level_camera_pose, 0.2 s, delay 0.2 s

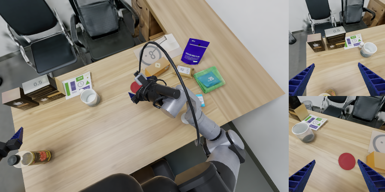R -47 708 307, -63 59 51, 64 1 77, 103. L -527 563 55, -17 56 81, 98 1 19, 103. Camera 892, -1 94 33, 100 1 0
R488677327437559551564501577103 L368641264483556581598501519103

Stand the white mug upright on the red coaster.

R473681323433560544555500583103
